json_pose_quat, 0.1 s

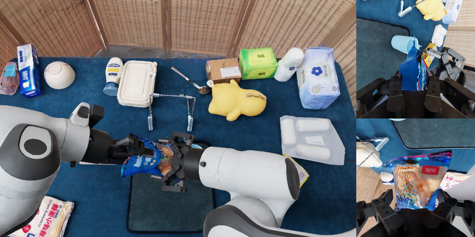R 368 53 223, 16 79 -59, -98 8 -16, 85. L 366 93 243, 6 -76 -64, 22 -62 75, 39. Camera 235 -4 841, 38 3 -93, 10 -99 1
{"right": {"position": [0.368, 0.053, 0.223], "rotation": [0.377, -0.631, 0.631, 0.248], "gripper": 0.085}, "left": {"position": [0.366, 0.093, 0.243], "rotation": [0.421, 0.900, 0.113, -0.020], "gripper": 0.039}}

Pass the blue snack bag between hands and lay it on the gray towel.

{"right": {"position": [0.366, 0.043, 0.229], "rotation": [0.377, -0.630, 0.631, 0.250]}, "left": {"rotation": [0.422, 0.899, 0.113, -0.020]}}
